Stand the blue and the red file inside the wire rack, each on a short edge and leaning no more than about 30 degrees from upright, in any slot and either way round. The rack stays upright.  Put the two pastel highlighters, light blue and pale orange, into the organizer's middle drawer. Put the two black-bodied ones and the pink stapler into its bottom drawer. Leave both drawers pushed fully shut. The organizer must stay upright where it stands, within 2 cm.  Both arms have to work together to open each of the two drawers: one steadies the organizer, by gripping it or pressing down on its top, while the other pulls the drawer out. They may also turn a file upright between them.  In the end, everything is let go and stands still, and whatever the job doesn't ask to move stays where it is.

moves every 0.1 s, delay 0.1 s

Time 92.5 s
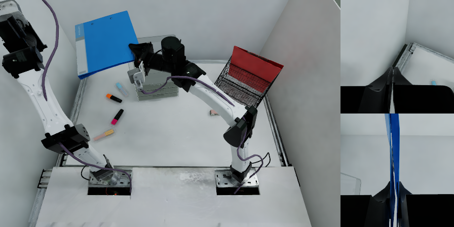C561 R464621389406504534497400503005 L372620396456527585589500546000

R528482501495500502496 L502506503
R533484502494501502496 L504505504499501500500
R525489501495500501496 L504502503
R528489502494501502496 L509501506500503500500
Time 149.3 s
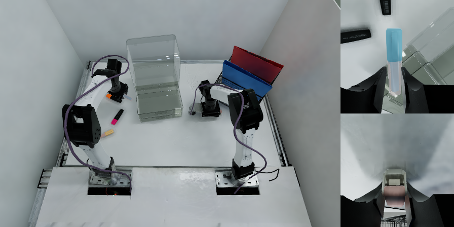C561 R566741381515599502491499600026 L438707391484592536546474585021

L528480471497486502490
L538478476497488502490
L539477483499487502490
L537480488499486503490
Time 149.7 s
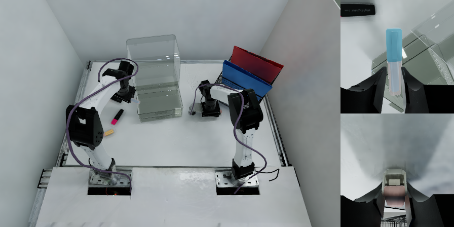C561 R566741381515599502491499600026 L450704385480593531539478590021

L536492492497487504490
L535501495496488506490
L535503498497490507490
L533507500499492507490
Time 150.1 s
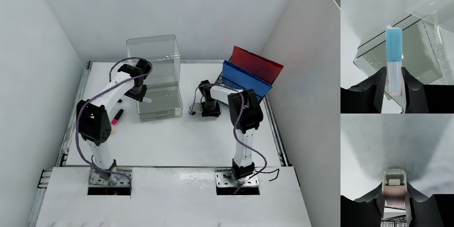C561 R566741381515599502491499600026 L465704385475593527532482593021

L531511501500493507490
L520509500500494507490
L510515500500496506490
L503517499501497505490
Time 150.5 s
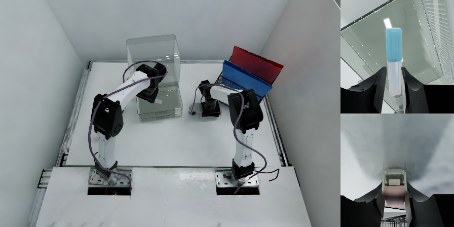C561 R566741381515599502491499600026 L475710386471592524529484595021

L498514499502498504490
L496517499502499504490
L496517499501500503490
L496516500
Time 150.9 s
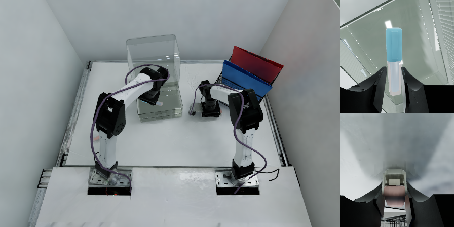C561 R566741381515599502491499600026 L475715385469592524527485595021

L496513500
L496508500
L495507500
L494506500
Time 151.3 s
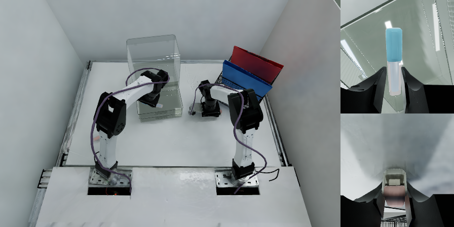C561 R566741381515599502491499600026 L475719386469592524527484595021

L493508499
L492508499
L493507498
L494504499
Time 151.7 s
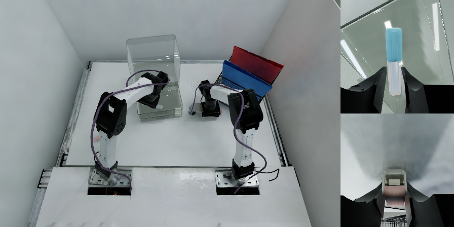C561 R566741381515599502491499600026 L475722385469592524527484595021

L494501499
L494499499
L494499499500501503490
L493499498500501503490
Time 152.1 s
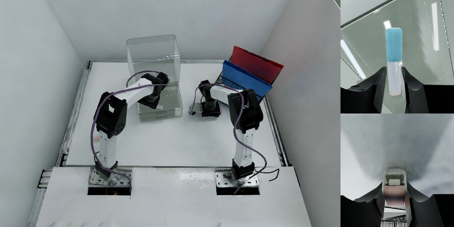C561 R566741381515599502491499600026 L475723385469592525527483595021

L493499498500501503490
L494499498500501503490
L495497499
L497496500
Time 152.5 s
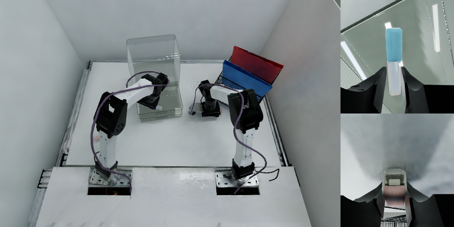C561 R566741381515599502491499600026 L474723385467591525528484595021

L498496499
L499496499
L499496499
L500497500
